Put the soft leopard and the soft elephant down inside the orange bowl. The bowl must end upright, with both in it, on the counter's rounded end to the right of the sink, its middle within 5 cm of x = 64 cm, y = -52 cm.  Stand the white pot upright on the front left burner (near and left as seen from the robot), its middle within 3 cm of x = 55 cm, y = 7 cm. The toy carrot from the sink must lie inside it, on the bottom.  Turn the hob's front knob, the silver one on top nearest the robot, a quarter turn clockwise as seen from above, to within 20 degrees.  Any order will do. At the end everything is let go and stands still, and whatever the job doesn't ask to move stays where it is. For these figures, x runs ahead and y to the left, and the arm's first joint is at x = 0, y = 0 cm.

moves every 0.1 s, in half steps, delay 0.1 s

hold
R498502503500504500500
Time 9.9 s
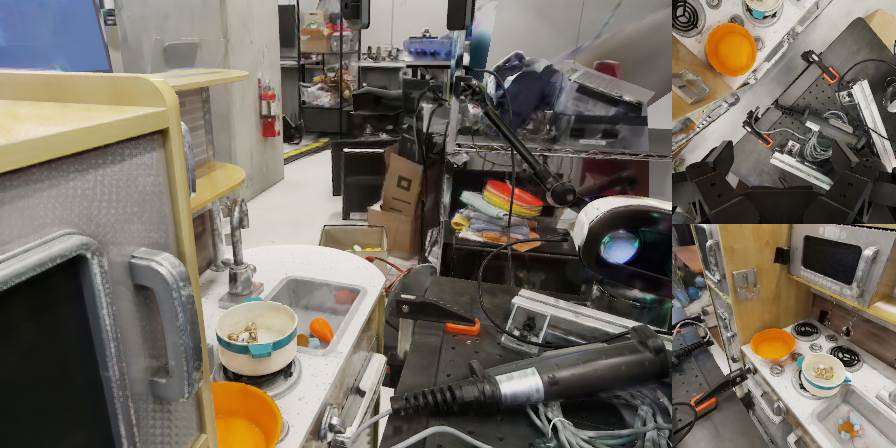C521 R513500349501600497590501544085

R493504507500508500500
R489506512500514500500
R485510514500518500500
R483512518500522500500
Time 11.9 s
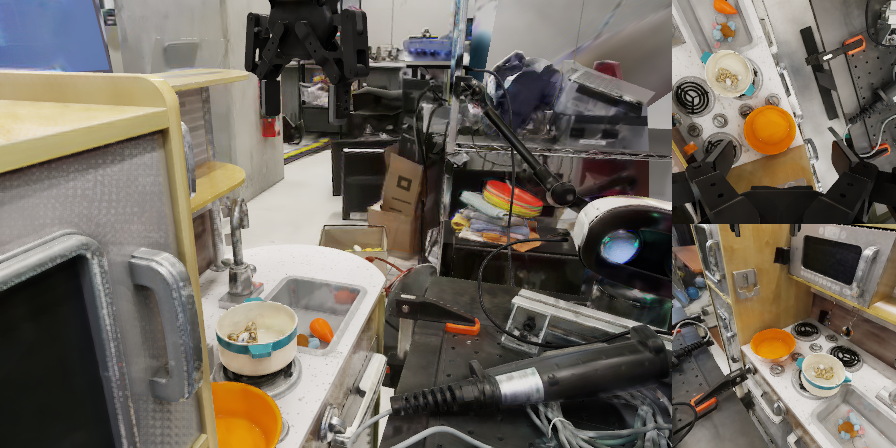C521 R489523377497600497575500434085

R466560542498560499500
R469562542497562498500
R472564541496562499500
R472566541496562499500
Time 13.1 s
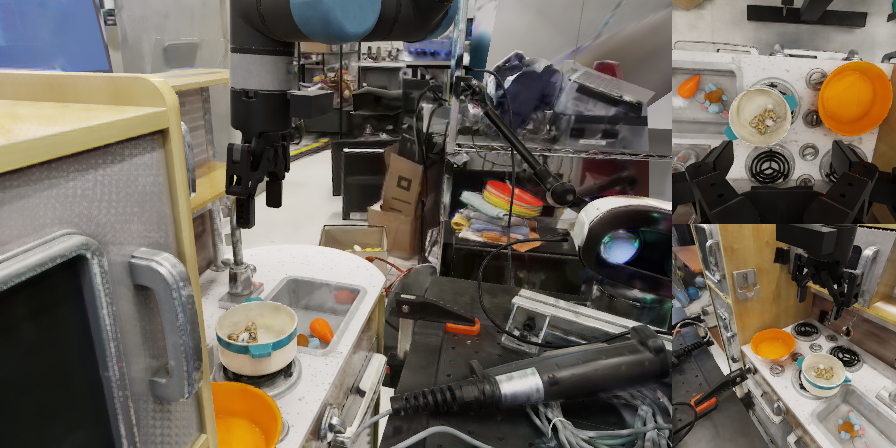C521 R473557397494600497470495405085

R488566521496552499500
R489566519494550498500
R490562518496548499500
R493560517496546499500
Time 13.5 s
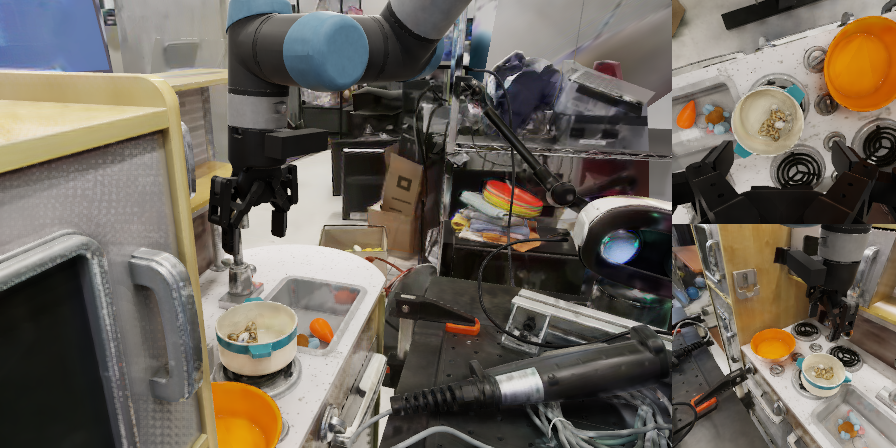C521 R470569401493600497441493420085

R495556514496542499500
R498554511497540498500
R496550509497536498500
R497544508498534499500
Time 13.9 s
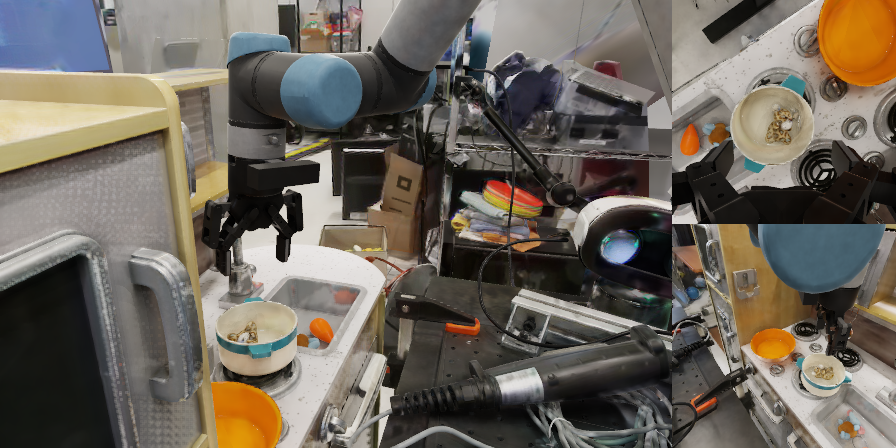C521 R469578404493600497422492438085

R498540506497528501500
R499536504497524501500
R502532504496520499500
R502526501497516498500
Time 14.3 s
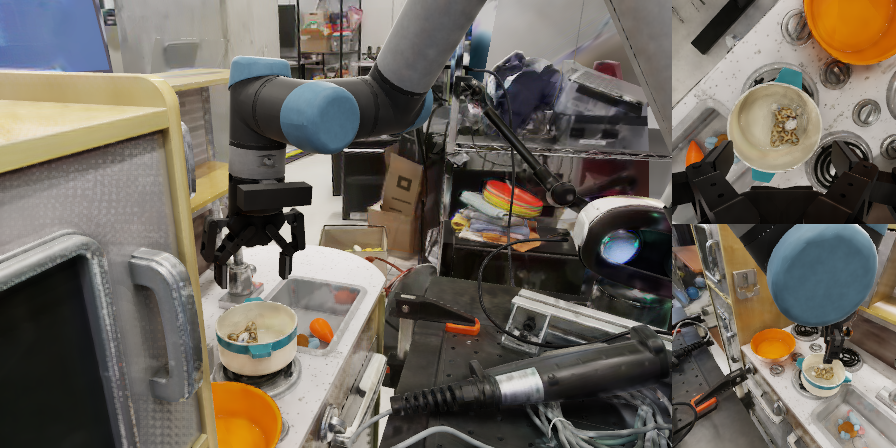C521 R468584405492600497413491452085

R502518501498512499500
R502514501500508500500
R503508499
R504506498
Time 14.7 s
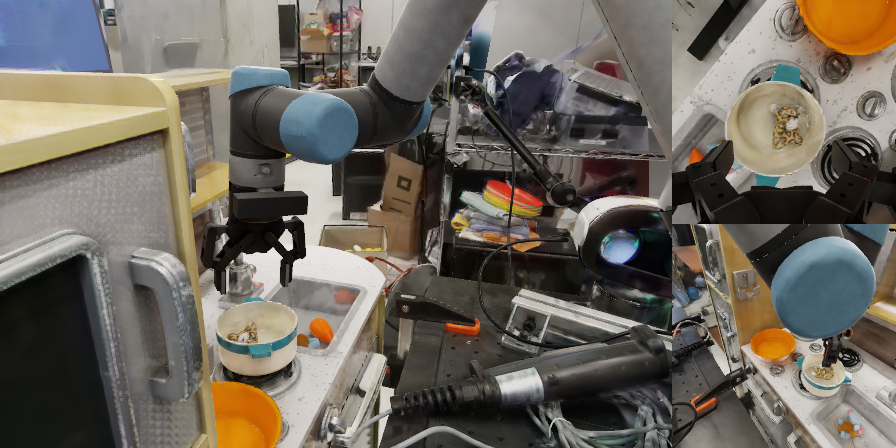C521 R468587406492600497409491459085

R505506496
R505506496
R505504496
R502504497
R502502497
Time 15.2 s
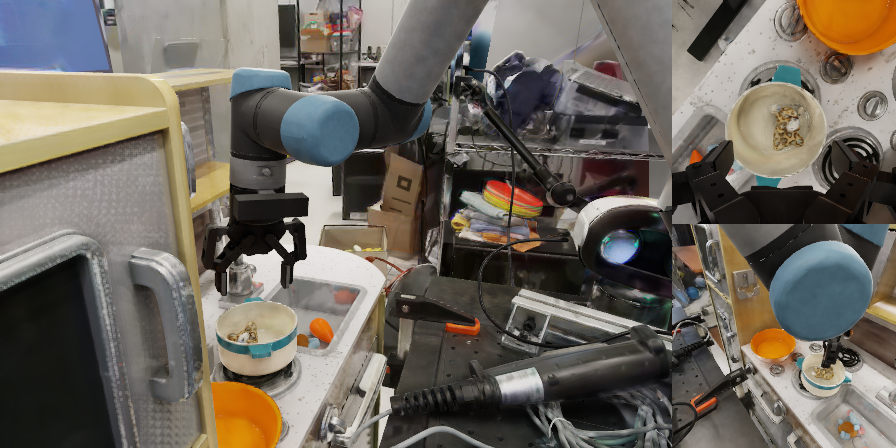C521 R468588406492600497409491460085

hold
hold
hold
hold
R496510502502498501460
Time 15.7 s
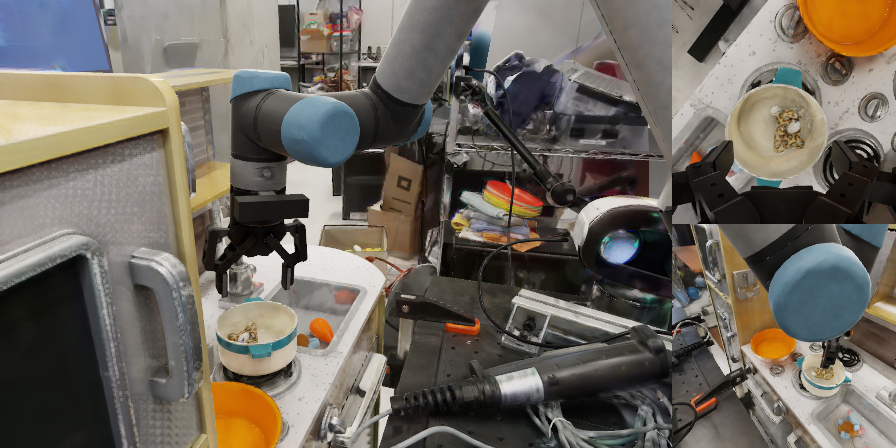C521 R468588406492600497409491460085

R493522503503496502460
R492532502505496503460
R491534499506494502475
R491534499506494502490
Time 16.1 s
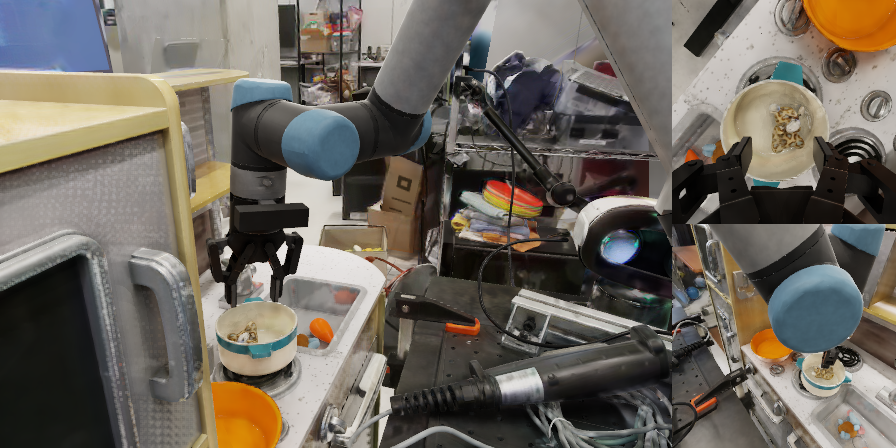C521 R467591406491600498410491458054

R491534499506494502500
R491528499506496502500
R492530497
R495532497
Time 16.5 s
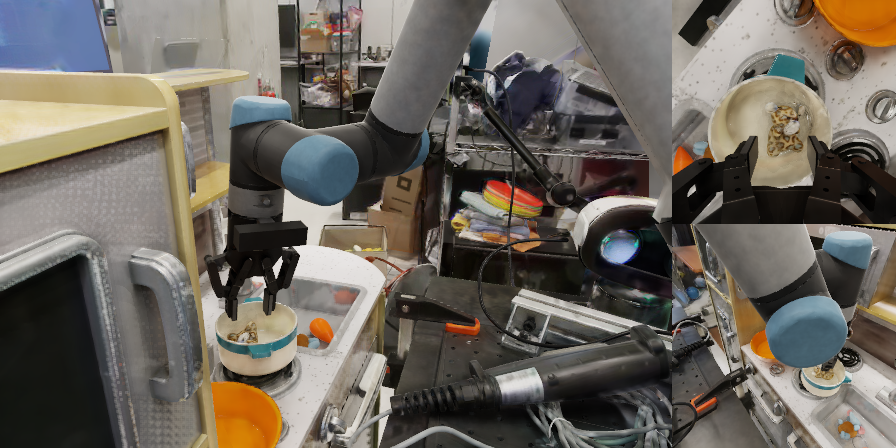C521 R466597407489599502411491455044

R497538498
R496536499
R494536501
R493534500
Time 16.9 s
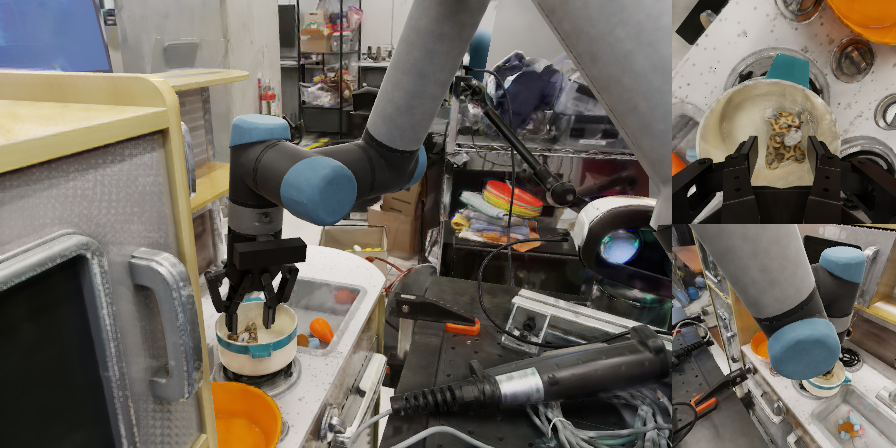C521 R465603407489599503411491455044

R493530500
R493524500
R494522501
R496518499
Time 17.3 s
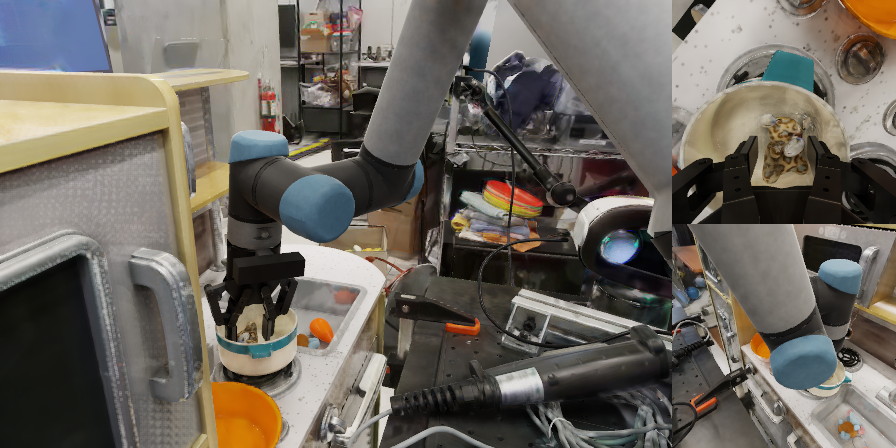C521 R465608407489599502411491455044

R496514499
R496508499
R497504501
R497502501500500500460
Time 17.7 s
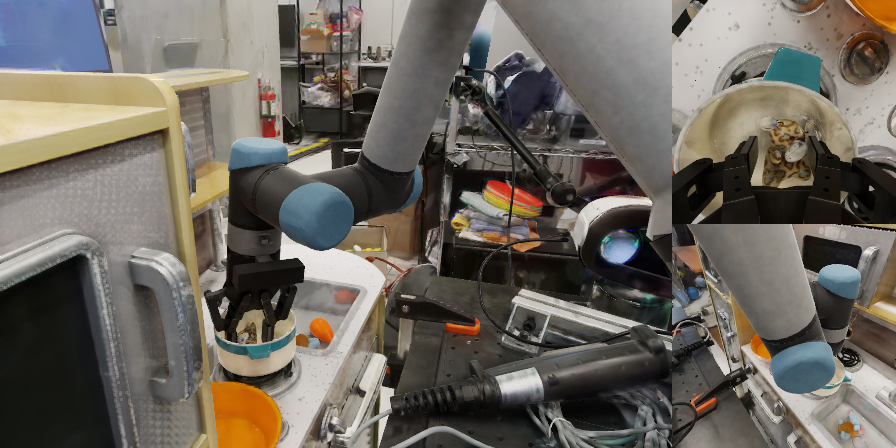C521 R465610407489599502411491455044

R497502501500500500460
R497502501500500500460
R497502501500500500471
R497500501500500500472
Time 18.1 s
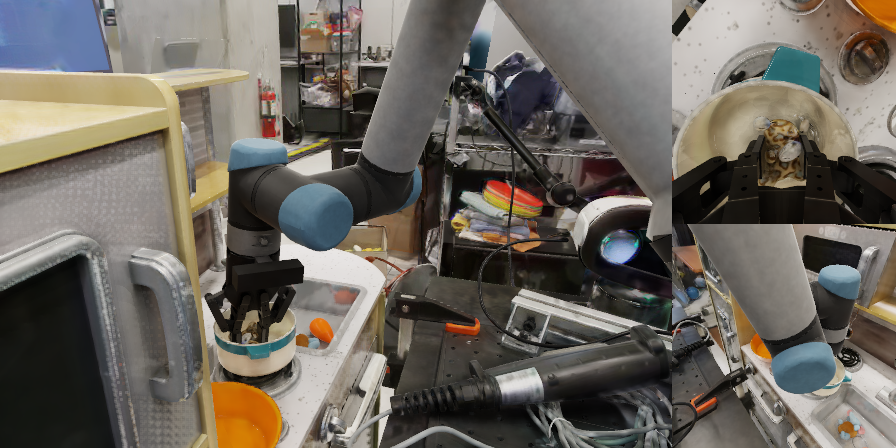C521 R464610407489599502411491455028

R500500500500500500472
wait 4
R503486499
R503472499
R504458498
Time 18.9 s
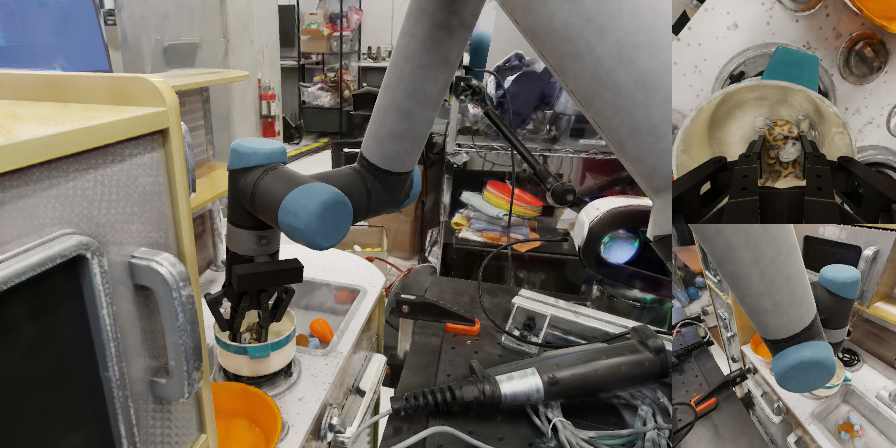C521 R464609406489599502411491455028

R504456501
R504444501502484501490
R503436502504468501490
R502428501504456501490
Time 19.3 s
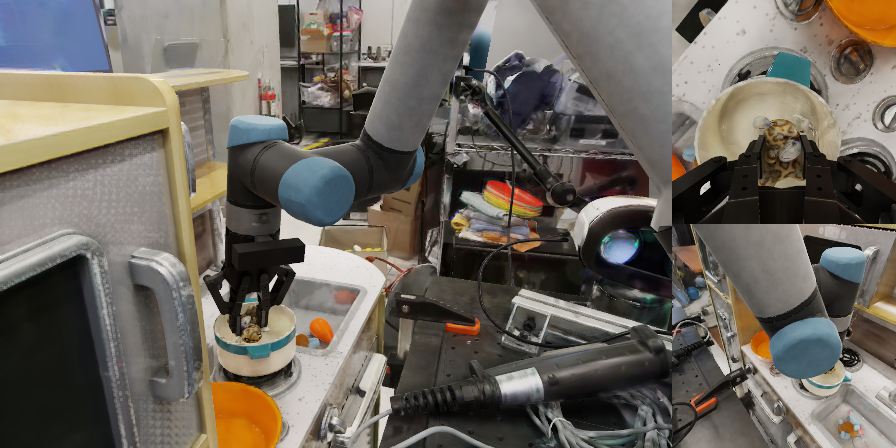C521 R465601406489599502414492450028

R502428501504456501490
R502452501504472501490
R501476503502488501490
hold
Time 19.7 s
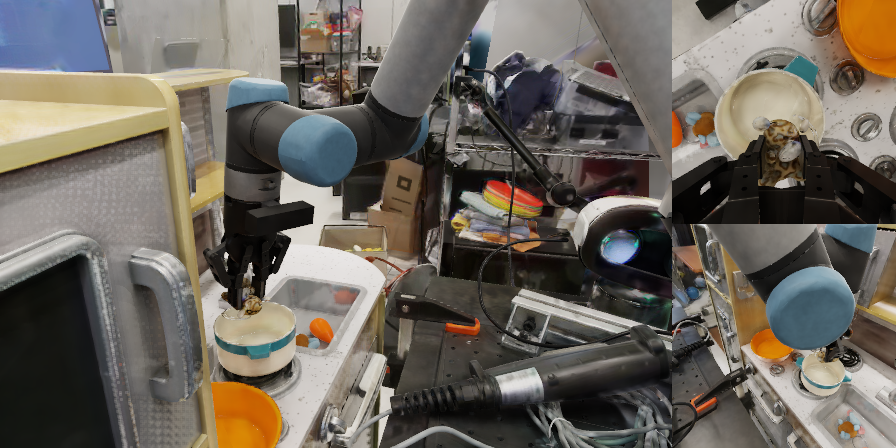C521 R465590406488599502427493432028

hold
hold
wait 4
R499500497500498500490
R496502488502490501490
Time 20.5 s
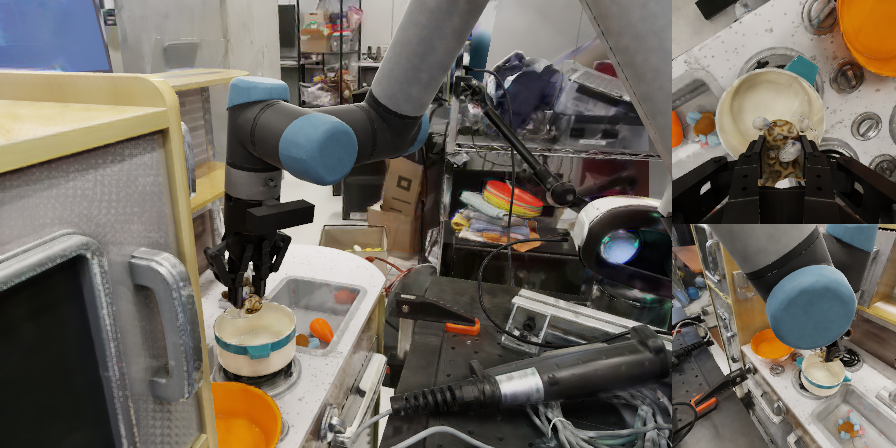C521 R465590406488599502427493432028

R491506474503478499490
R486508461504466501490
R482510449506456499490
R483514437506446499490
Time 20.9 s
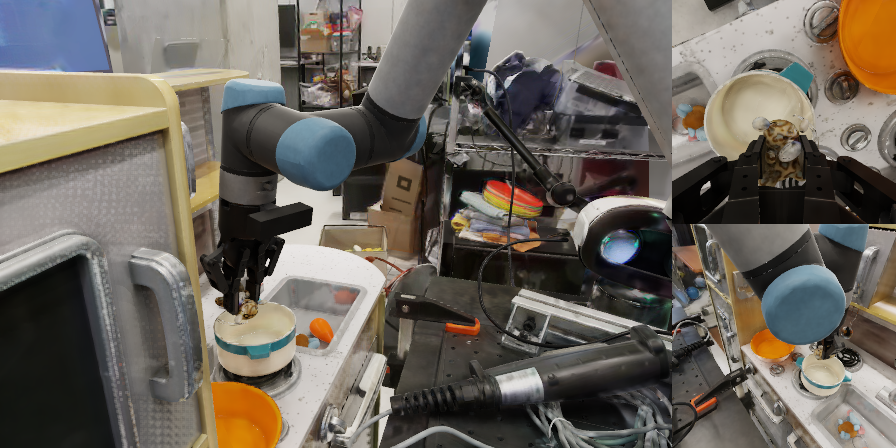C521 R463591402488599502438494422028

R481516429506438499490
R483518423507434500490
R481520419507430500490
R484520414507428500490
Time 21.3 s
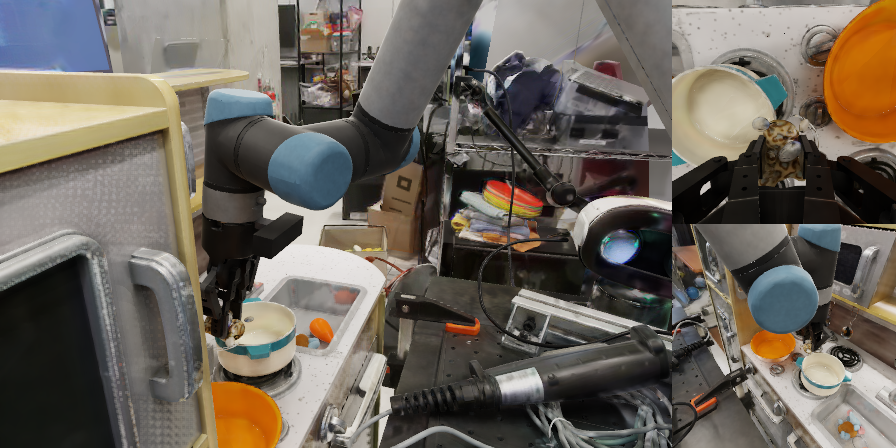C521 R460592392487599502467497406028

R487520413507426500490
R490520413509428501490
R491518418509430501490
R494518423507434500490
